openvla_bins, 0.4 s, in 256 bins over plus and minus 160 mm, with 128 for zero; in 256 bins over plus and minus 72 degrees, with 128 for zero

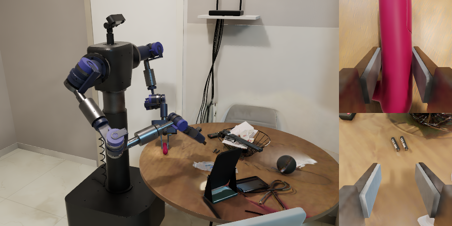R 188 166 1813, 56 45 69, 62 32 -71, 36. L -29 212 1949, 3 99 -16, -100 2 -6, 29. Camera 887, 0 -94 -34

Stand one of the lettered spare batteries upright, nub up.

130 136 122 125 124 122 97 128 128 128 128 128 128 0
